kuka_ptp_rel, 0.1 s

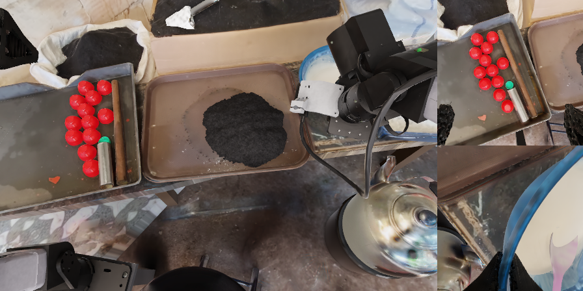R joints 29 98 73 -43 15 -58, 365 -161 108, 43 -7 -90, 89 -11 44, 9. L joints 13 77 99 -83 6 11, 276 361 316, 49 2 -87, 1 -100 -2, 94. Camera 54 2 551, 43 14 -89, 15 -99 -8

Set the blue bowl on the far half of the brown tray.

R: PTP_REL {A1 1.01, A2 1.37, A3 1.94, A4 -0.75, A5 0.38, A6 1.09}
R: GRIP(0.0)
